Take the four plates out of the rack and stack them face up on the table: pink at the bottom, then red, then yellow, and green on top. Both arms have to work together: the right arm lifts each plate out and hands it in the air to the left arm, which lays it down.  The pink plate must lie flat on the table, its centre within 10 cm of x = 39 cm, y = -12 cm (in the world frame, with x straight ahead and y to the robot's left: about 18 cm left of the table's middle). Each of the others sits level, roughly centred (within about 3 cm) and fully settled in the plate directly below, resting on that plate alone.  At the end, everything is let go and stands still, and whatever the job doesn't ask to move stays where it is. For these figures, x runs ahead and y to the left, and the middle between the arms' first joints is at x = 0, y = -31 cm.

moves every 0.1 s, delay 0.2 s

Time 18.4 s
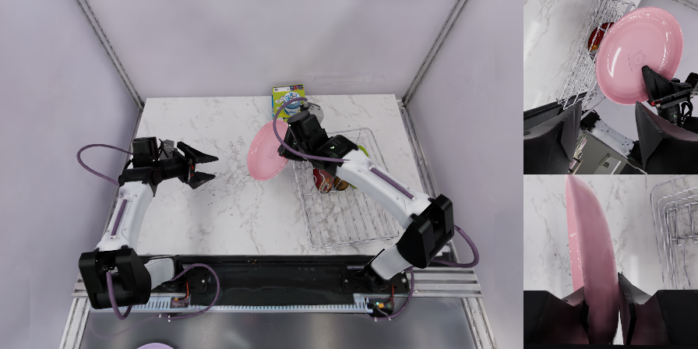C560 R507682380474569567591541493016 L456682367572547551520415549057

R476483504505499515490
R476484503505499514490
R476485503505499514490
R476486503505499513490
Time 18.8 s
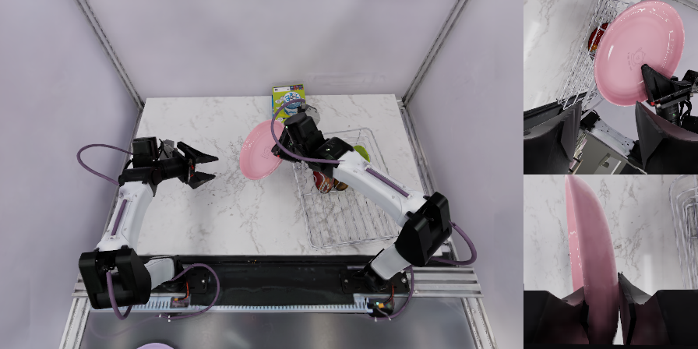C560 R503682381469567567587548492016 L456682367572547551520415549057

R476485502505499513490
R479484502505499512490
R482483502505499511490
R485482502505499510490
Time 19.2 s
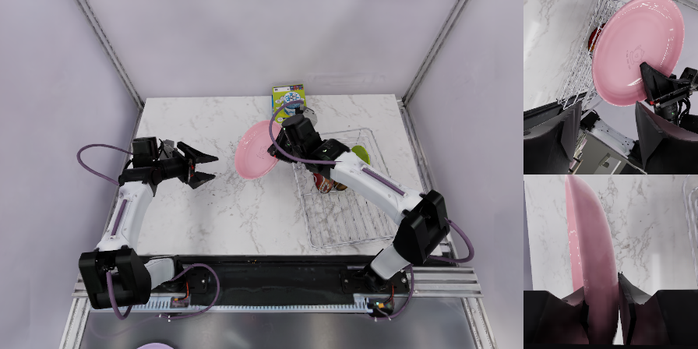C560 R500683381466566567585552491016 L456682367572547551520415549057

R486482502505499509490
R487483502505499508490
R488483502506499508490
R489484502505499507490
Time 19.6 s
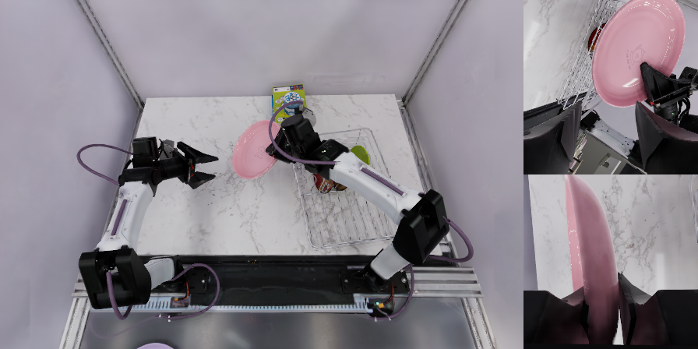C560 R499683381464565567584554491016 L456682367572547551520415549057

R491486501505499506490
R495487501504500504490
R498490501503500503490
R501493500
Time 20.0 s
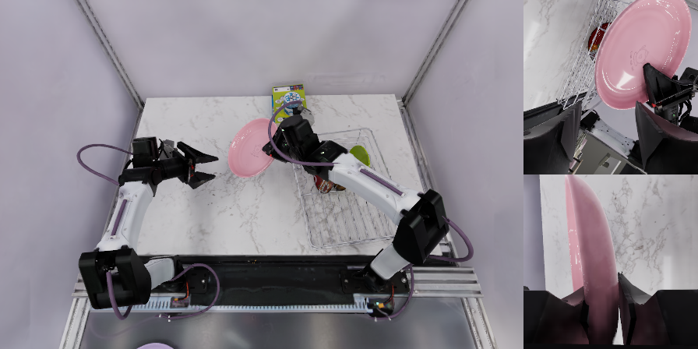C560 R496681381461562568581558494016 L456682367572547551520415549057

R502495500
R503496499
R503497499
R503497499
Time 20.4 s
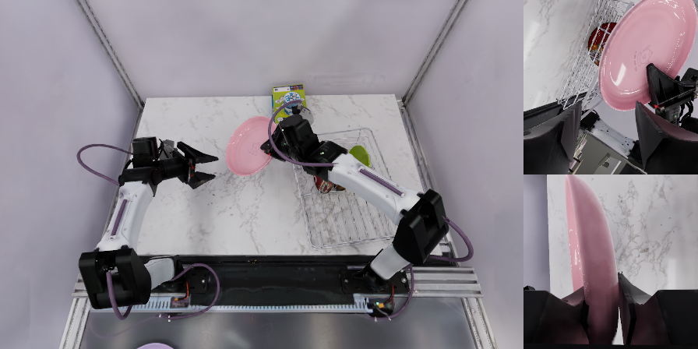C560 R495680382460560569580560495016 L456682367572547551520415549057

R502497499
R502498500
hold
hold
hold
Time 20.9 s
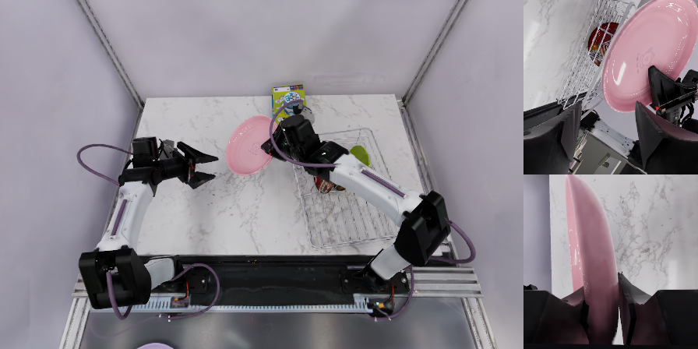C560 R495679381459559570580560495016 L456682367572547551520415549057

L508504500
L516508500500501499500
L526512501500501498500
L531511503502501498500
L528506506504499498500
L522502510505498498500
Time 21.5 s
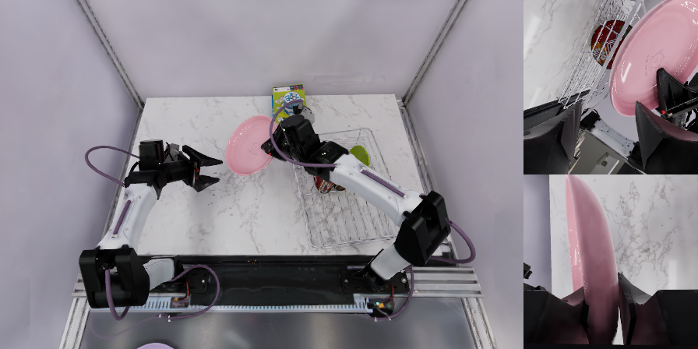C560 R495679381459559570580560495016 L460686365573548548520417552057

L517499513505497499500
L515498513505498499500
L514500512504499500500
L512504510503499500500
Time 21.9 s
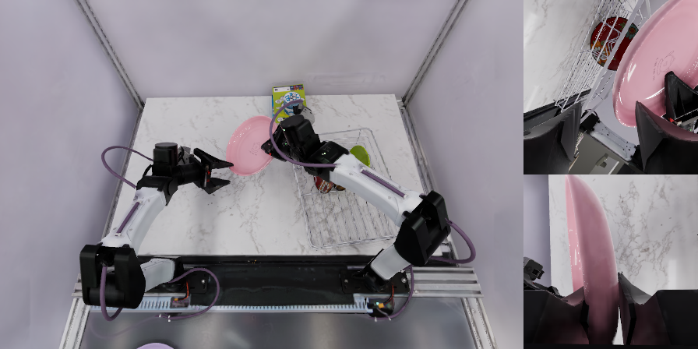C560 R495679381460560569580560495016 L467689366574547549519417552057

L511505509
L511505508
L511504509
L510503508
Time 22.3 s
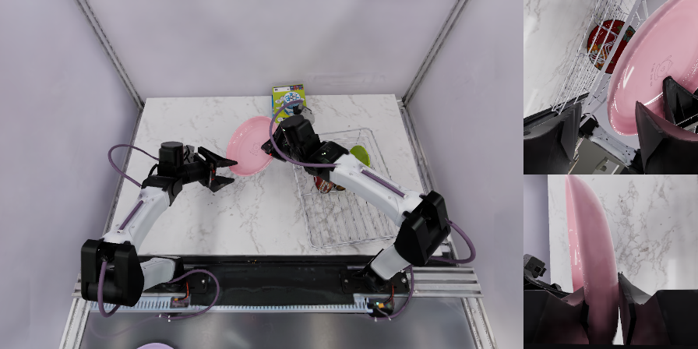C560 R495679381460560569580560495016 L469690368573546550518416551057

L507502507
L505501505
L505500504502500500460
L505501503502501500460
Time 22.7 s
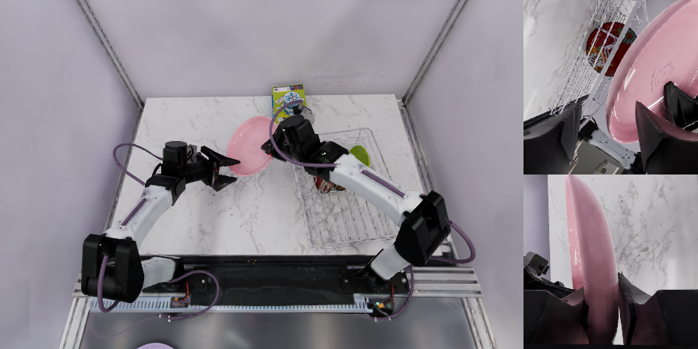C560 R495679381460560569580560495016 L471690369573546550518416551057

L505501502502501500460
L504501502501501500482
L502500501501500500489
hold
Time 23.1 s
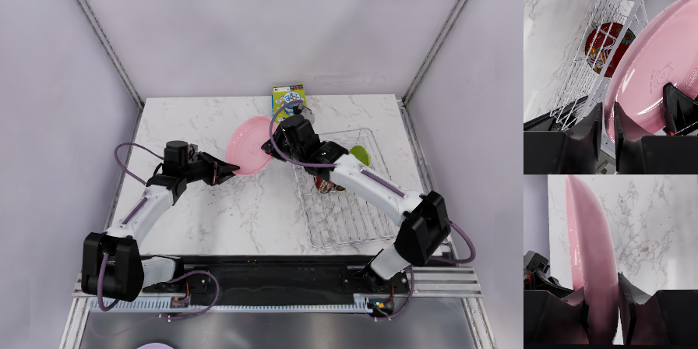C560 R496679381460560569580560495016 L472691370573545551518415550009

hold
hold
hold
hold
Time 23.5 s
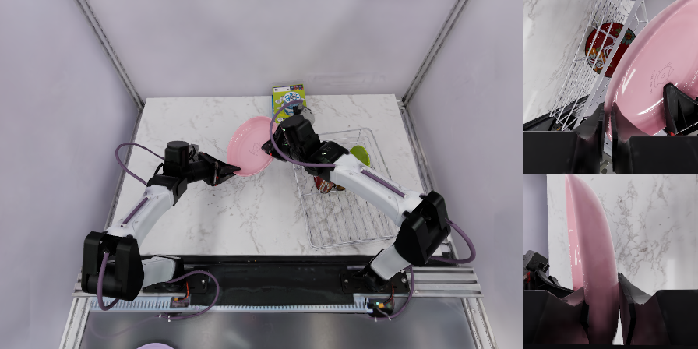C560 R496680381460560569580559495016 L472691370573545551518415550006

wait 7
R499499501500500500540
R499499501500500500540
R499500500500500500540
R502509498498500498512 L500496500
R504515496497500496508 L501495500
R504515496497500496500 L501495500
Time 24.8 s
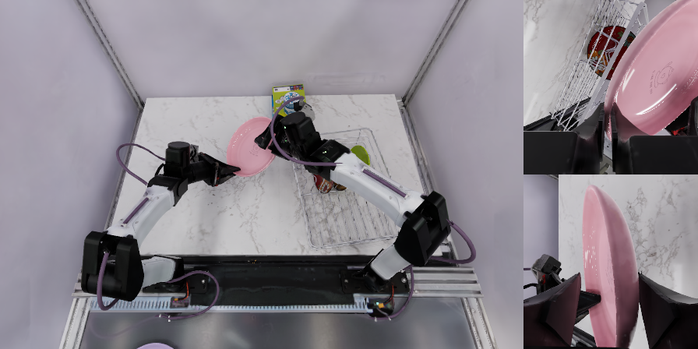C560 R495675382458556571578563496058 L472692370572547551519416550006

R504515496497500496500 L501496500
R504515496497500496500 L501496500
R504514496497500496500 L501496500
R504513497497500496500 L501496500
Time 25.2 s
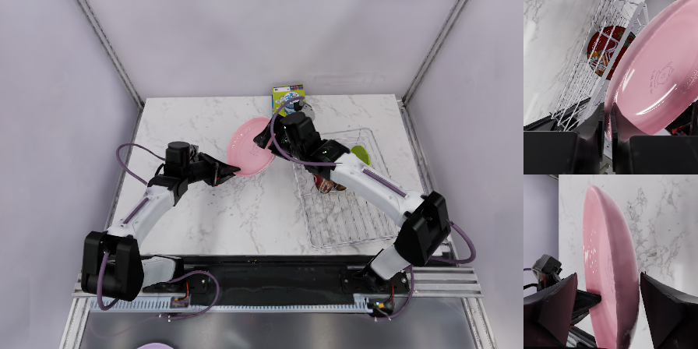C560 R495676382458556571578563496063 L472692370572547551519416550006

R502508498498500497500 L501496500
R505497491 L500496500
R509488483 L500497500
R513478473 L492499501500501503496
